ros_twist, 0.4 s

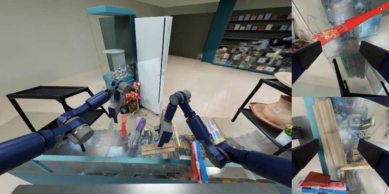R 463 -91 94, 1 13 -99, 99 -13 -1, 85. L 647 204 87, 7 11 -99, -95 31 -3, 85. Base. Camera 111 0 658, 82 0 -58, -1 -100 0

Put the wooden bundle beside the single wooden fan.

right_twist: {linear: {x: -0.054, y: 0.034, z: 0.008}, angular: {x: 0.00, y: 0.00, z: 0.62}}
right_gripper: {position: 0.086}
left_twist: {linear: {x: 0.000, y: 0.000, z: 0.000}, angular: {x: 0.00, y: 0.00, z: 0.00}}
left_gripper: {position: 0.086}
cmd_vel: {linear: {x: 0.000, y: 0.000}, angular: {z: 0.000}}
